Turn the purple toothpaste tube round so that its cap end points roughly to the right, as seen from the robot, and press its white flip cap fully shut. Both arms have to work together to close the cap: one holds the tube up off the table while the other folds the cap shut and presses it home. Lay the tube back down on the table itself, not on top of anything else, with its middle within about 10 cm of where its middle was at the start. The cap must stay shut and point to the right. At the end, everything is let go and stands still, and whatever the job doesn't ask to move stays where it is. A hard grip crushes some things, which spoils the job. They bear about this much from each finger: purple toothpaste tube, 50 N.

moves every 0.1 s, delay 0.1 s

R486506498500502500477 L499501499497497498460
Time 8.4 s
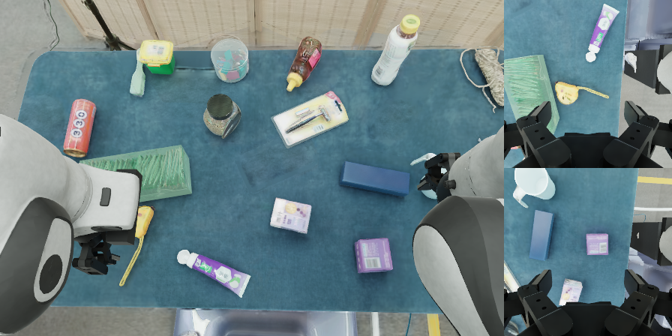C572 R567642273502600499500499400085e566556157 L441643269498600496498496400085e442556155

R473512496500504500477 L499502499494494495460
R463517494501504500480 L498502500492493494460
R477511497501503500490 L498501502495495496460
R480509497501503501500 L499501500495495496460
R475511496500504501500 L500501498494494495460
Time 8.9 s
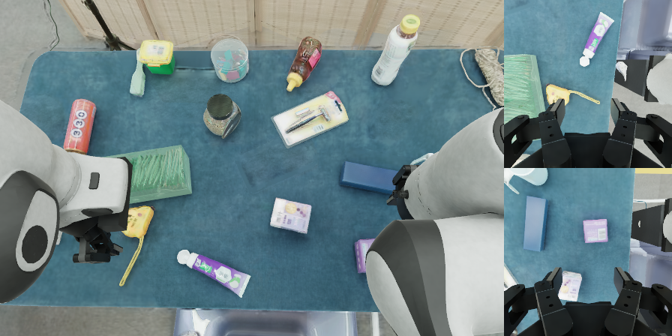C572 R553648271502600499494499400062e566556157 L440645268508599485509485402041e441553161

R464516494500504500500 L498502499493493494460
R476512497500503500500 L499501502495495496464
R479510499501503501500 L499501500495495496473
R475511498500504501500 L499501499494494495482
R464517495500505500500 L498502500493493494491
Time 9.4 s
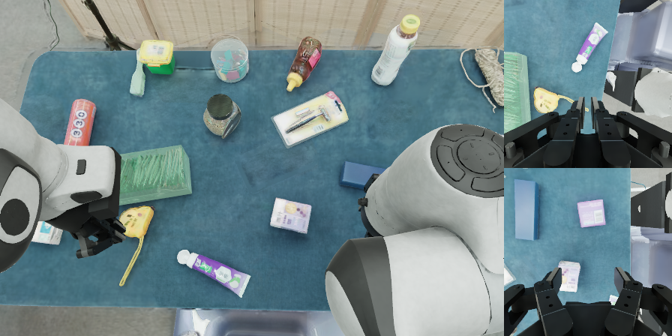C572 R541653269501600499488499401062e565555159 L440645267517596478517475405001e441552166

R475512497500503500500 L498501501495495496500
R479510498501503500500 L499500500495495496500
R475511497501504501500 L499500499494494495500
R464516494500504500500 L498502500492493494499
R476513497500503500500 L499502502495495496499
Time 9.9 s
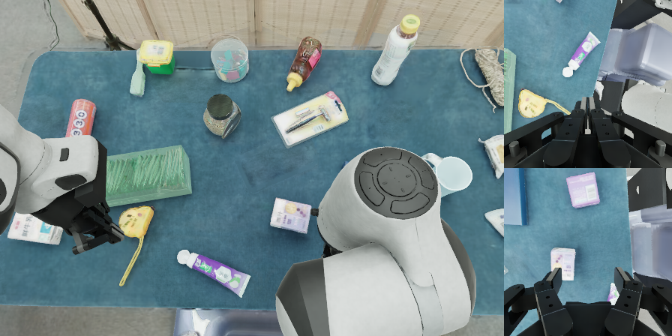C572 R526660266502600500482500402062e564553163 L439647267528591470524463410002e440550173

R479510499500503500500 L500501501495495496499
R474511498500504501500 L499500499495494495499
R464516494500505501500 L497502499493493494499
R475511497500503500500 L498501502495495496499
R479509498500503500500 L500500501495495496499
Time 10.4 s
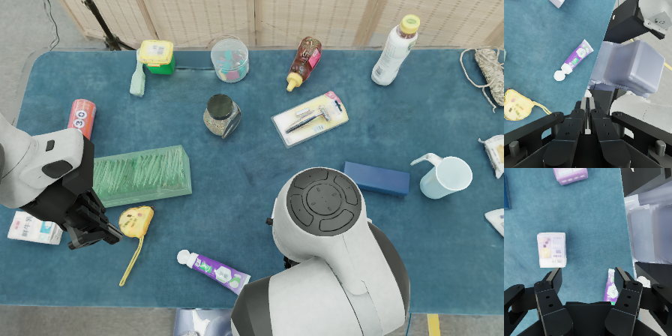C572 R513666264501600500476500403062e561551170 L438648267538586465530453417002e438549180

R474510498500504500500 L500500500494494495499
R464516495501505501500 L498502499493493494499
R475512497501503501500 L498502501495495496499
R479510498500503500500 L499500501495495496499
R475511497500504500500 L499500500494494495499
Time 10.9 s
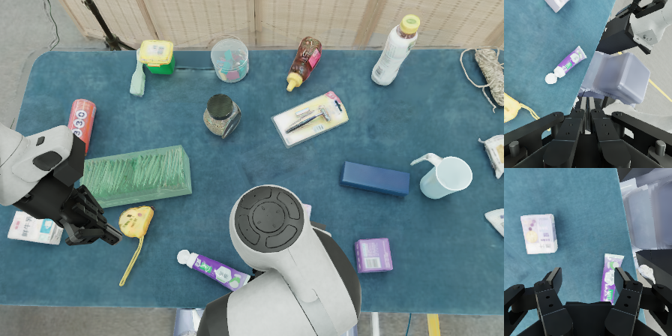C572 R502671262501600500470501405062e557550178 L438648266548579461534443425002e437548187

R463516495500504500500 L497502500493493494499
R477512498 L498502501495495496499
R480510500500503500500 L500500501495495496499
R475511499501504500500 L499500501494494495499
R463516494500504500500 L497502500493493494499
